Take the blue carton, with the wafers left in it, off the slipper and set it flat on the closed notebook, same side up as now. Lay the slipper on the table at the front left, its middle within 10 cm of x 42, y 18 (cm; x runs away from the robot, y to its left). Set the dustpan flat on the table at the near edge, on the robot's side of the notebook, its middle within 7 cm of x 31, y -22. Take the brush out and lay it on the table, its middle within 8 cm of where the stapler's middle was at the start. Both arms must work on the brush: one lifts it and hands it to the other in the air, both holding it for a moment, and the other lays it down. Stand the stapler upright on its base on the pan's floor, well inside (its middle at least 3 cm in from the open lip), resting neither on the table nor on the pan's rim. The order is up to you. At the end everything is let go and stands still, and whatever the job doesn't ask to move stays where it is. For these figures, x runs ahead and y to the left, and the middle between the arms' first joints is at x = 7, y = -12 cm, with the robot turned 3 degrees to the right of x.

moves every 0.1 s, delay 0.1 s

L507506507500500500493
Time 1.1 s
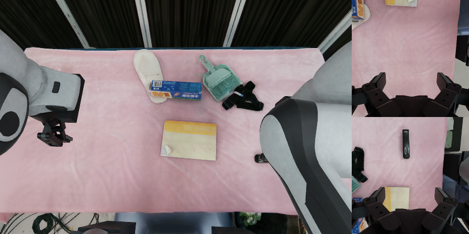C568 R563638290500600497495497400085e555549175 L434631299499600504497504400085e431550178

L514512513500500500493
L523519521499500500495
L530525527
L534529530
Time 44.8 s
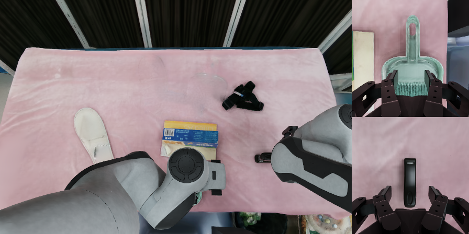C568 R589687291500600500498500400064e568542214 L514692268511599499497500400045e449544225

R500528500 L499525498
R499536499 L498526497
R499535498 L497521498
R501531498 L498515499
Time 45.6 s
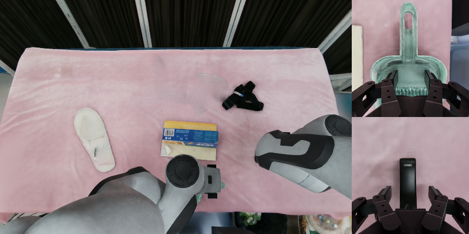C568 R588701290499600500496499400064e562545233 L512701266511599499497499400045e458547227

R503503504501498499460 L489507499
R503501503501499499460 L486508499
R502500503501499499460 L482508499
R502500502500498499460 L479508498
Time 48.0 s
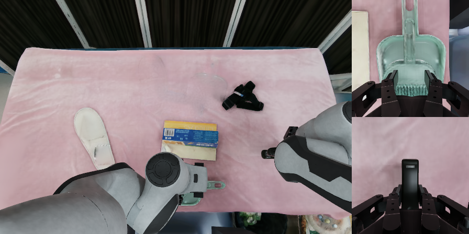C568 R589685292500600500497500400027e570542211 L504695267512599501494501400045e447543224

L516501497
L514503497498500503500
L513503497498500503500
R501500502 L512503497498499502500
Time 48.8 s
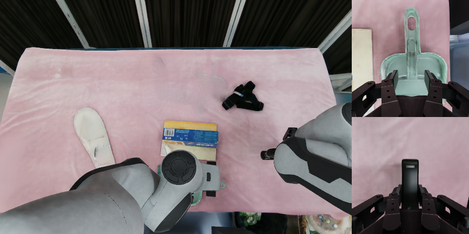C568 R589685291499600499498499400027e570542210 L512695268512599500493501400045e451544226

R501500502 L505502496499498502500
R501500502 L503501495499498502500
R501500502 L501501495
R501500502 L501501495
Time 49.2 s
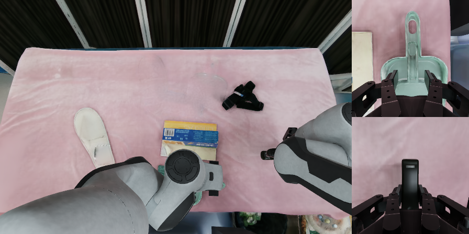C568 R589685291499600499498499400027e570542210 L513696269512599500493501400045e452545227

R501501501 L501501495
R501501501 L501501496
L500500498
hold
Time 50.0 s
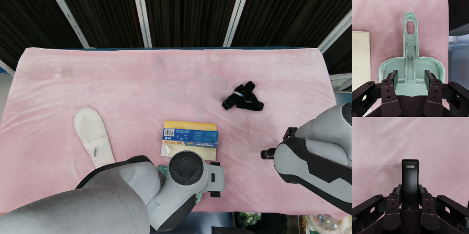C568 R589685291500600500498500400027e570542211 L514696267511599500495500400045e452545227

hold
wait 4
L503506502
L506513504
L506517504
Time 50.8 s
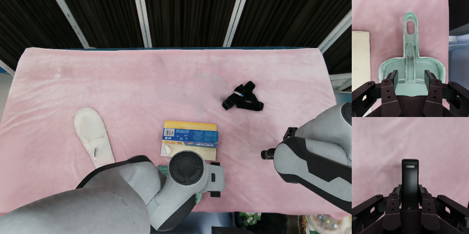C568 R589686291500600499498499400027e570542211 L514696267510599499495500400045e453545227

L506520504
L505521503
L504520502
L503514502
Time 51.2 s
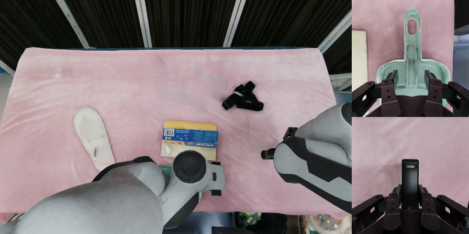C568 R589686291500600499498499400027e570542211 L515701268509600499495499400045e458547230

L502509503
L502504504501501498460
L502501504501501498460
L502499504501501498460
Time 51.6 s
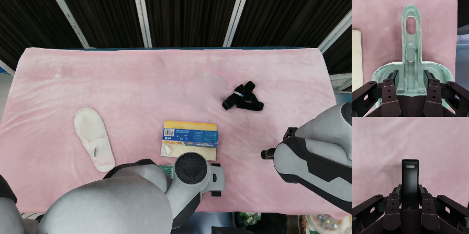C568 R589686291500600499498499400027e570542211 L515704268509600498495499400037e461549232

L501499503501501498468
L501500502501500498477
L500500501501500499482
L499500501501500499482
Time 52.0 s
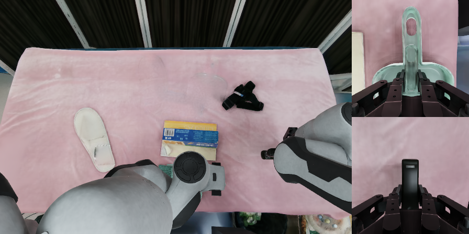C568 R589686291500600499498499400027e570542211 L515704268510599499495499400018e461549232

L499500500500500500482
hold
hold
hold
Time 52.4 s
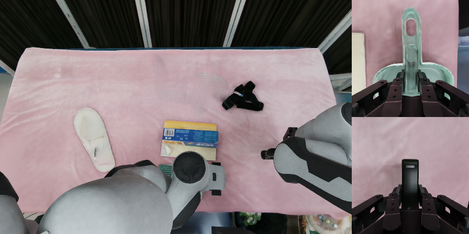C568 R589686291500600499498499400027e570542211 L516704268511599499495500400018e461549232

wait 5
L495493497
L492486495
R489499499 L492474495
R477499498 L494462496
R464498496 L496450497
R454498492 L496444498
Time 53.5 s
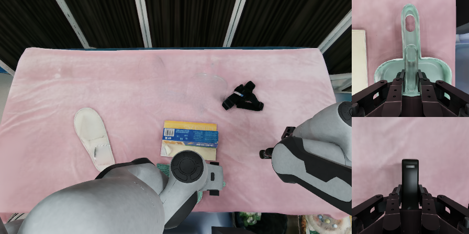C568 R587686292500600499498499400027e569542211 L514700269510600499493500400018e457547230

R450497489 L487447504500498498490
R449496487 L479452511500497498490
R451496486 L469463518500497498490
R452496485 L464471523500498498490
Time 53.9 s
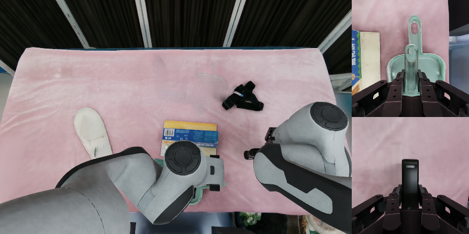C568 R573686291500600499498499400027e568542209 L512688272512599499495500400018e444543223

R452496484 L462477525500499497490
R452496484 L463480525
R452496483 L464481525499500497490
R453496482 L466480525499500497490
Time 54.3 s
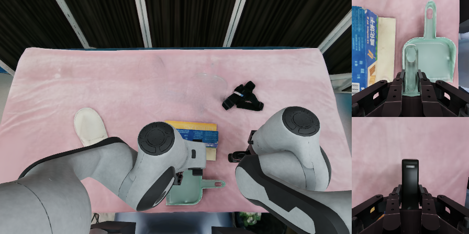C568 R558685288500600499499499400027e567542206 L501683281514599500497501400018e436542220

R453497481 L467480525499499497490
R454497481 L467479525499499497490
R455498480 L468479525499500497490
R455498480 L468479526499500496490
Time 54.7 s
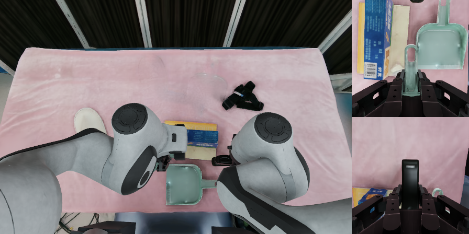C568 R544685285500600500499500400027e566542205 L491680290517599500499500400018e431541219

R456499480 L469479527500500496490
R457499479 L470479528499500497490
R457499479 L470479528499500497490
R458500479 L470479529499500497490
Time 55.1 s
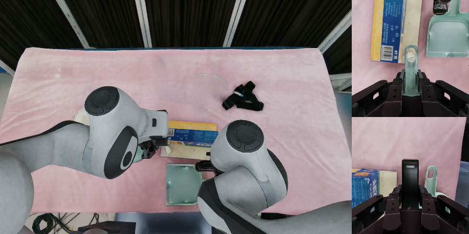C568 R530685280500600499499499400027e565542205 L481676298521598501501501400018e427541218

R458500479 L472480527499500497490
R460501479 L474481524499501497490
R472502485 L483485516
R476502488 L492488508
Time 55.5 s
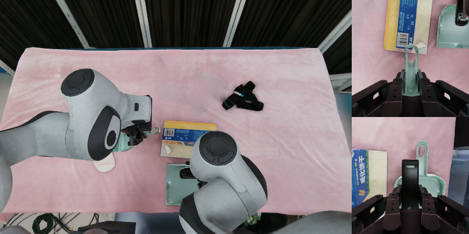C568 R517685274500600499499499400027e564542205 L472672307523597502502501400018e425542218

R478503491 L499491502
R478503491 L502492499
R481503493 L502493499
R483503495 L502493499
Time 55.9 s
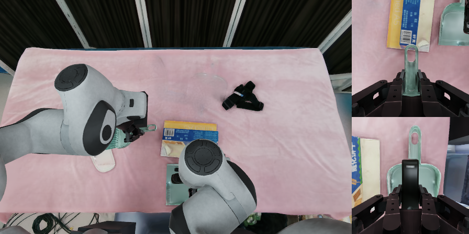C568 R511685270499600499499499400027e562541205 L470672308524597501502501400018e424542218

R486503496 L502493500
R488503497 L501494500
R488503497 L500496499
R489502498
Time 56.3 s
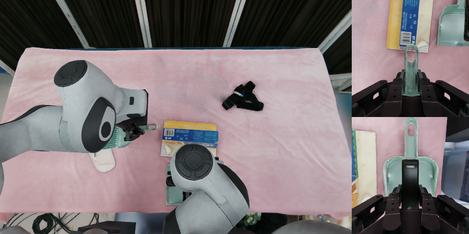C568 R507685269499600499499499400027e561541206 L471670308524597500501500400018e424542218

R489502498
R489502498
R492502499 L501502499
R495502500 L500502499
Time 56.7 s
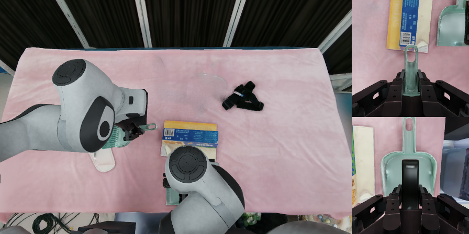C568 R504685268499600499499499400027e560541207 L471669308524597500501500400018e423542217

R497502501
R498502501
R498502501
R499502501
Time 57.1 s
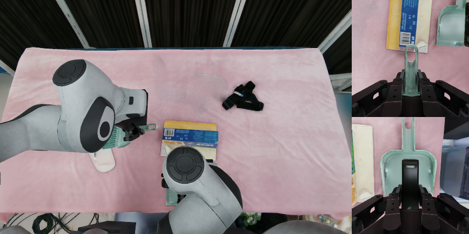C568 R503685267500600499498499400027e559541208 L471670308524597500500500400018e423542217

hold
hold
hold
hold
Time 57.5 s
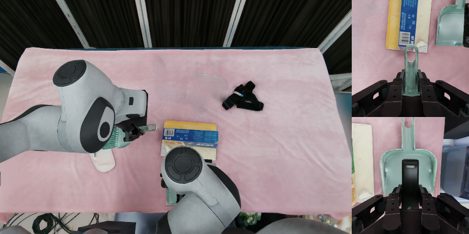C568 R503686267500600499498499400027e558541208 L471670308524597500500500400018e423542217

hold
R500508502
R499517503501499500490
R499528503
R501536501
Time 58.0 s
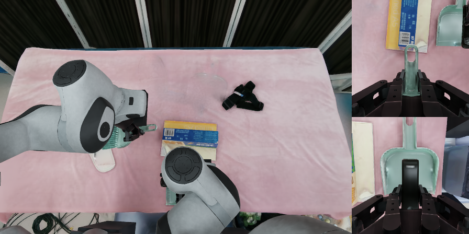C568 R502687268499600500498500400027e556541211 L471670308524597500500500400018e423542217

R502536500
R503533500
R502525500
R500519502
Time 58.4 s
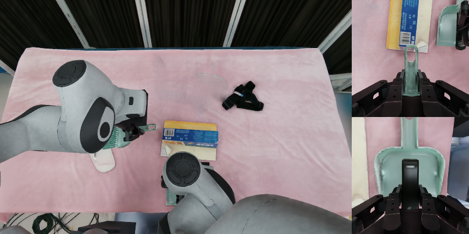C568 R502697268499600500498500400027e548542219 L471670308524597500501500400018e423542217

R499511502
R499506502
R500503502500499500529
R500501502500499500529
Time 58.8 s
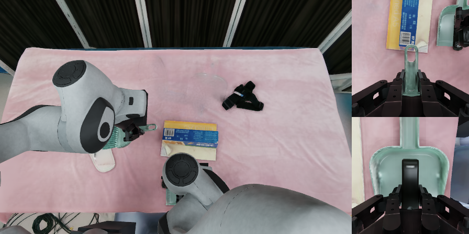C568 R502700268500600500498500400027e543544224 L471670308524597500501500400018e423542217

R501500501500499500529
R501500501500499500521
R502501500500499499512
R502501500
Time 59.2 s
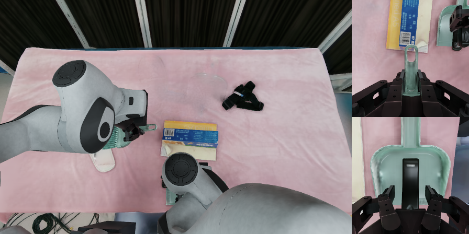C568 R502700268500600500498500400055e543544224 L471670308524597500501500400018e423542217

R502501500
R502501500
hold
hold
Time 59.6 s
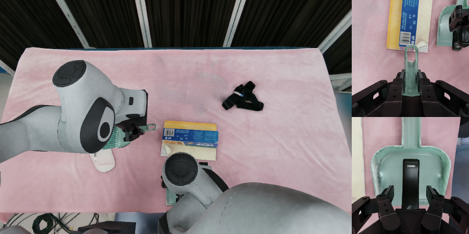C568 R502701269500600500499500400056e543544224 L471670308524597500501500400018e423542217

hold
hold
hold
hold
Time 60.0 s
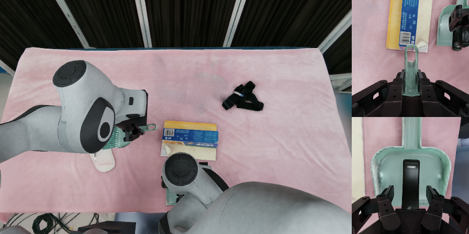C568 R502701269501600500499500400056e543544224 L471670308524597500501500400018e423542217

hold
hold
hold
R500489499
R500478499
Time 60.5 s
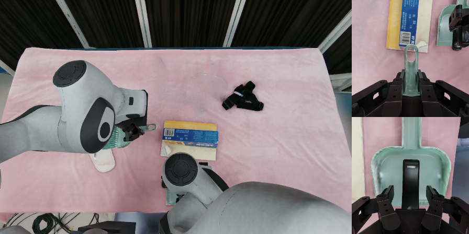C568 R502701269501600500499500400056e544544224 L471670308524597500501500400018e423542217

R500465501
R499454502
R500450509501500505500
R501451516501500508500
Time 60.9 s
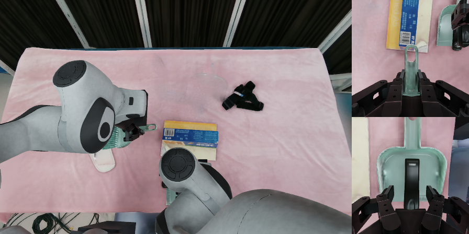C568 R502694270502600499499499400056e549542218 L471670308524597500501500400018e423542217

R502459525500499511500
R503467530499498513500
R501473533499498514500
R499477534499497514500
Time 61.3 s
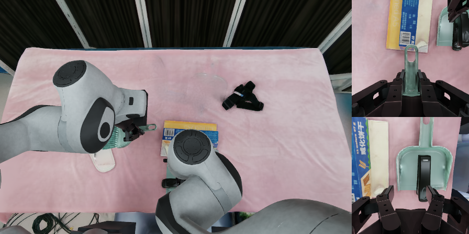C568 R502683278493600501497501400056e558541211 L471670308524597500501500400018e423542217

R496478533499497515500
R494478533499496515500
R494479534499496515500
R494479535499496515500
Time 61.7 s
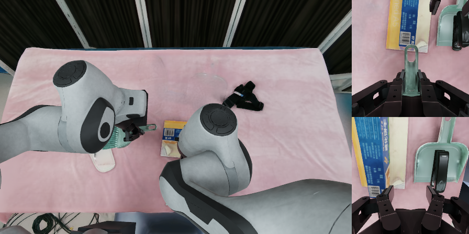C568 R503676290480598502497501400056e561541213 L471670308524597500501500400018e423542217

R494480536499496514500 L510500500
R493481537499496514500 L519500500
R493484535499496513500 L530500501
R493486533499496512500 L537500501
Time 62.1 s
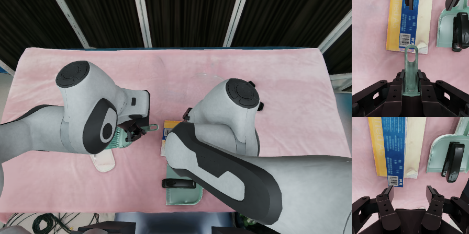C568 R503670301466594501499501400056e563542216 L473670308524597501501500400018e424542218

R493491523499497509500 L530500502
R494496513499497506500 L528501502
R493500504500497503500 L524501503
R493501499500497503500 L523501503
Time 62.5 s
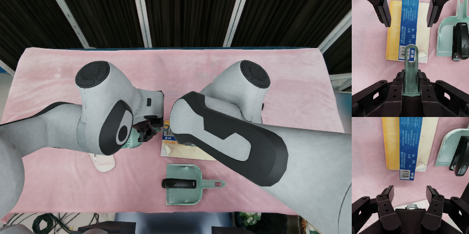C568 R503666309460592500499500400056e561542219 L481670307523597501500501400018e427542220

R494501498500498503500 L521501502
R495500498500498503500 L519500502
R497500499 L516500502
L515500502
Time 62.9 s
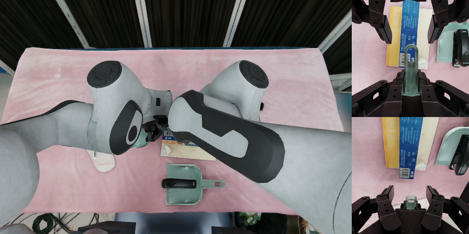C568 R501667309459591500501500400056e561542220 L486670308523597501500501400018e430542222

L514500502
L514500501
L515500501
L512500501
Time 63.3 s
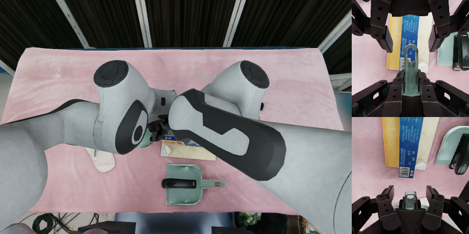C568 R501667308458591499502500400056e561542220 L489670308523597501500501400018e431542223

L509500501
L506500501
R500500500500500500460 L505499501
R500500500500500500460 L504499501
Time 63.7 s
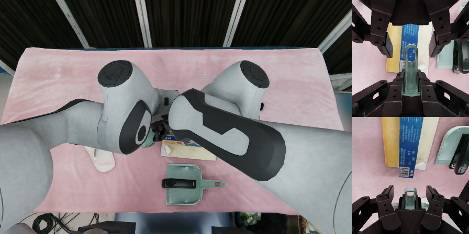C568 R501667308458591499502500400054e561542220 L491670308523597500500500400018e432542223

R500500500500500500460 L503499501
R500500500500500500460
R500500500500500500466
R500500500500500500476
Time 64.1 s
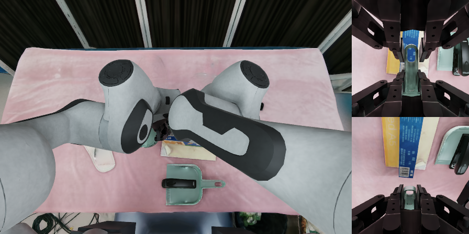C568 R501667309458591499502500400021e561542220 L492670308524597500501500400018e433542224

R500500500500500500482
R500500500500500500482
R500500500500500500482
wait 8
L499500500500500500536
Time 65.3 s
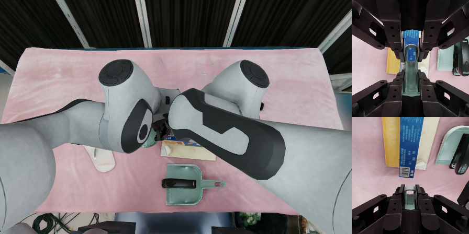C568 R501667309458591499502500400018e561542220 L492670308524597500501500400018e433542224

L499500500500500500536
L499500500500500500536
L500500499500500500527
L501500498500500500518
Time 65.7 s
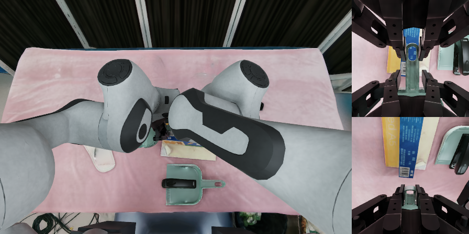C568 R501667309458591499502500400018e561542220 L492670309524597500501500400041e433542224

L501500498500500500509
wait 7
L497488499
L494477499
L489463499
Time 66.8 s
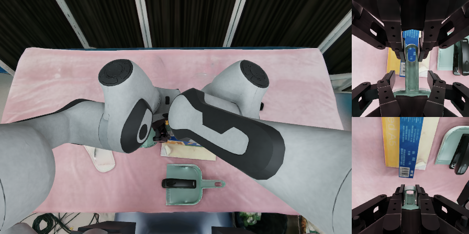C568 R501667309458591499502500400018e561542220 L492669308524597500500500400054e432542223

L484453499
R512501498 L475450499500498503531
R523503496500500501490 L468452498500498505531
R536505493500500502490 L459461496500498508527
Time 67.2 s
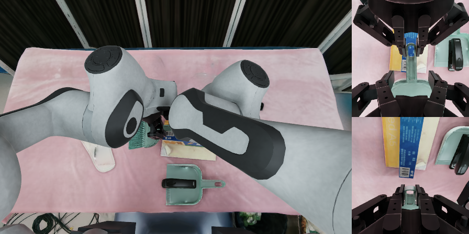C568 R502667309458591499502500400018e561542220 L489658308525597500500500400062e426542216

R545506489500500503490 L453469495500498510519
R549504486499500504490 L449476495500498512510
R548502484499499504490 L448479495500498513500
R546501483500499505490 L447481495500498513500
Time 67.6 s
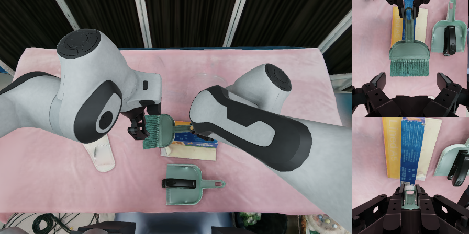C568 R515670309457590500501500400018e564542219 L477650307517599500499500400085e419542208

R545501483500499505490 L447481495500497513500
R544502483500499505490 L449481495500497512500
R544502483500499505490 L452481495501497512500
R543503483500499504490 L466485497501498509500
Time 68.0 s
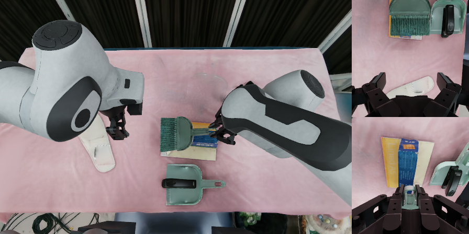C568 R530671306453589500500500400018e570543215 L463646306507600499499499400085e417544201

R543503484500499504490 L478490498501498507500
R543503484500499504490 L487494499500498505500
R542503484500499504490 L490496499500498505500
R542504485500499504490 L490497500500498504500
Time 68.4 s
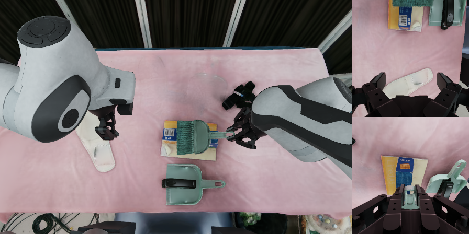C568 R544673304451587500500500400018e574543212 L459643305504600500499500400085e416544198

R542504485500499505490e506501494 L490497500500497504500
R543504487500498504490 L492497501500498503500
R544504488499498504490 L495497501
R546505490499499503490 L498497501
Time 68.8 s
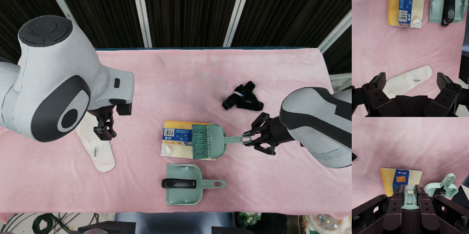C568 R557674300447585501500501400018e576543211 L457643305501600499501499400085e416544198

R548506491
R548508491498498501490
R548508491498498502490
R548511492497498502490
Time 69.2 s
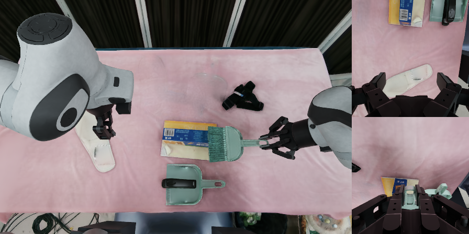C568 R571675297443582502500502400018e576544213 L456642305500600500501500400085e416544198

R548514493498499502490
R546519494497498500490
R545524494497498499490
R544530494496497498490
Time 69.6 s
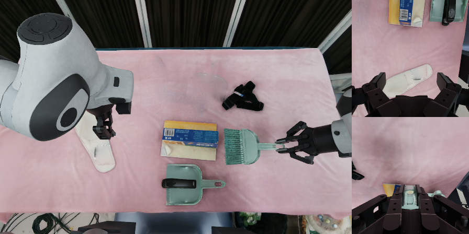C568 R584677295439579504499504400018e570544225 L456642305500600500501500400085e416544198

R544535492495497497490
R541541492495497497490
R536544492495498498490
R533545493495498499490
